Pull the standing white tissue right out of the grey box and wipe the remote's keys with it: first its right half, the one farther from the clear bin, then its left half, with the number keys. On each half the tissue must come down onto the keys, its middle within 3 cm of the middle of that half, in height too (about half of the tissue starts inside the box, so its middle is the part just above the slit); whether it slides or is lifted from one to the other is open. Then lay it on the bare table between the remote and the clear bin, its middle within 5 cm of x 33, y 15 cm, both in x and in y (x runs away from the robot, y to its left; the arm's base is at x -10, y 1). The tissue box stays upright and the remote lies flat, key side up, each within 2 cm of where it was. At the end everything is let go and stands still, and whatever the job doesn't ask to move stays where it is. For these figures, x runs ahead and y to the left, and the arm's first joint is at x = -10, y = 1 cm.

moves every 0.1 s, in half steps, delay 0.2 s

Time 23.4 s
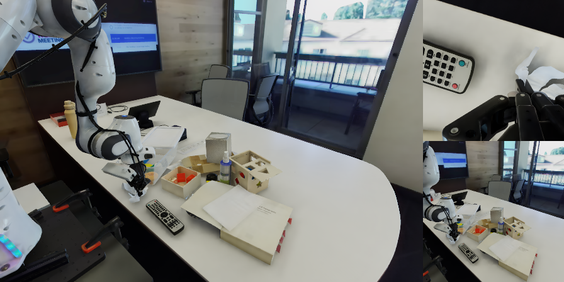C526 R417656435500600500410500544003e401488403

R498498498500500502530
R498498498500500502521
R498498498500500502512
hold
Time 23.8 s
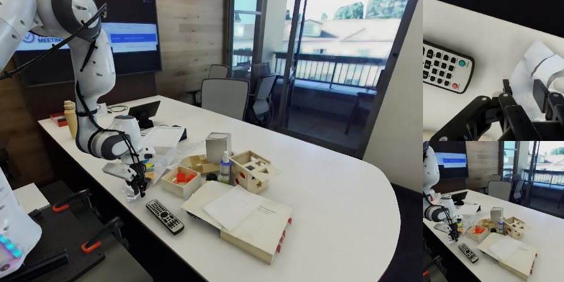C526 R417656435500600500410500544036e401488403

R496498500
R496498500
R496498500
hold
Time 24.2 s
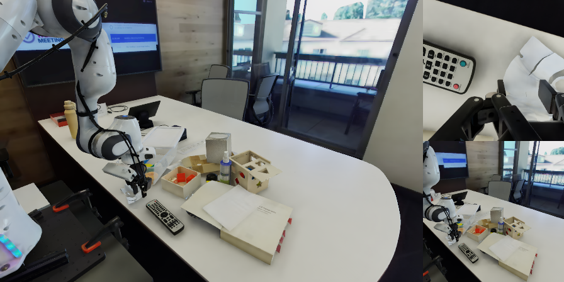C526 R418656435500600500411500545044e402488403

hold
hold
hold
R500476498500500500517
R500454498500500500517
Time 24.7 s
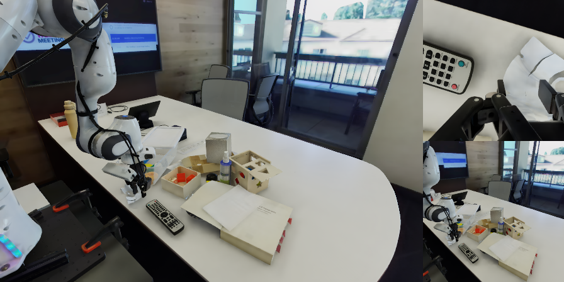C526 R417656435500600500410500544044e402488402

R498414496500502500536
R496380492500502500527
R492352486500502498524
R488338480500502498514
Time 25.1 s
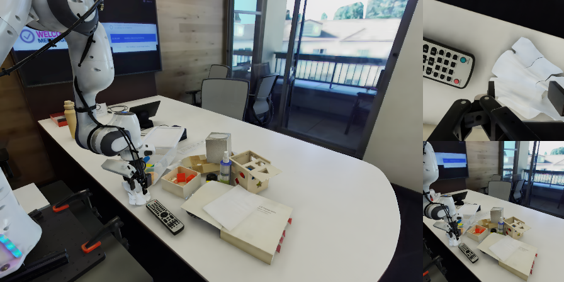C526 R417650436499600500410499544068e401483399

R486352476498502498506
R484370476
R488416482
R492454488
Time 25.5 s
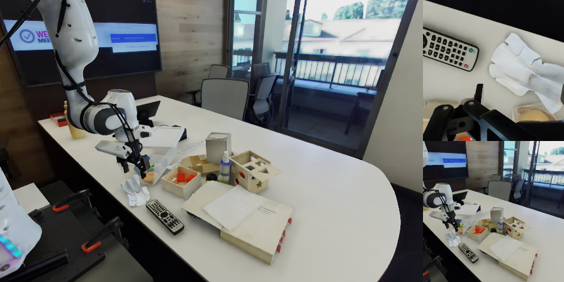C526 R416630434499600500410499543088e394467387

R496482494
hold
R500502502500506498500
R500502506
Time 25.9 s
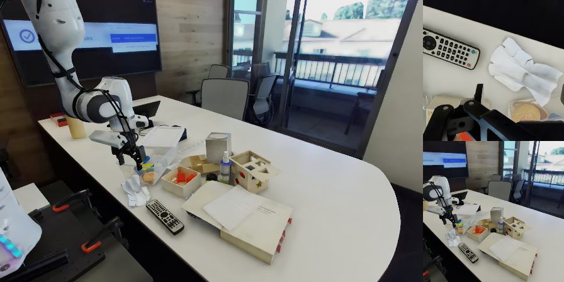C526 R415621432499600500410499543088e390460379

R500502506
R502502506
R504502506
R504502506
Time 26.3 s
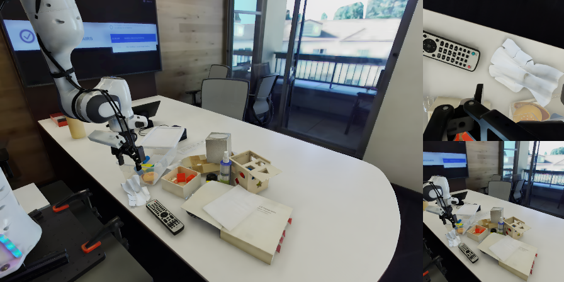C526 R415621432499600499411500545088e389460379

R504502506
R504502506
R504502506
R502502504
R502504502
R502504502
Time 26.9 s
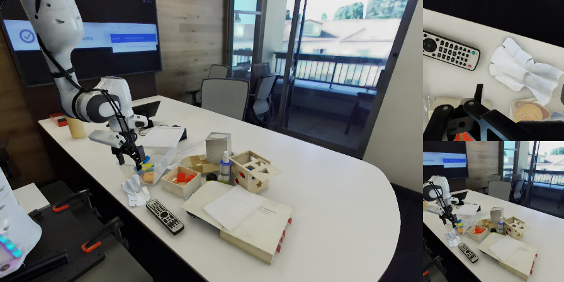C526 R415621432499600500411500545088e389460379

R502504500
hold
hold
hold
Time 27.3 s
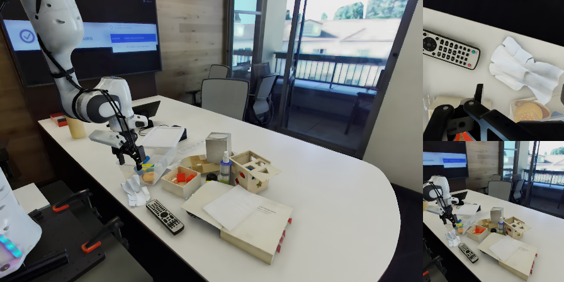C526 R415621433500600500411500545088e389460379

hold
hold
hold
hold
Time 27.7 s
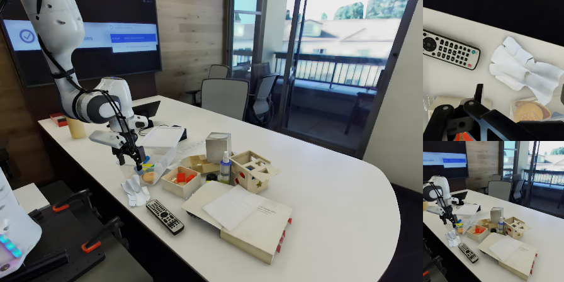C526 R415622433500600500411500545088e389460380

hold
hold
hold
hold
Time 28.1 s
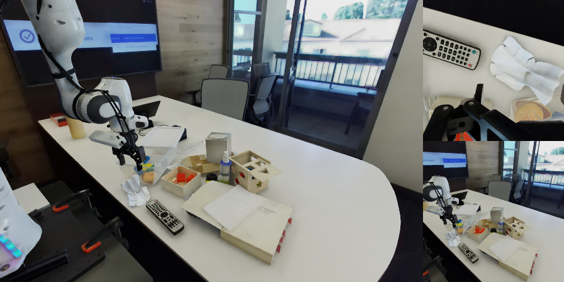C526 R415622433500600500411500545088e390460380

hold
hold
hold
hold
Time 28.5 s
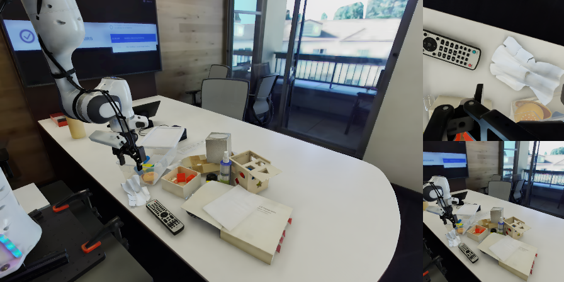C526 R415622433500600500411500545088e390460380

hold
hold
hold
hold
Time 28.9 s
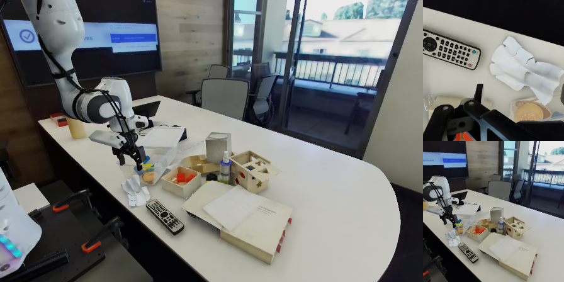C526 R415622433500600500411500545088e390460380

done
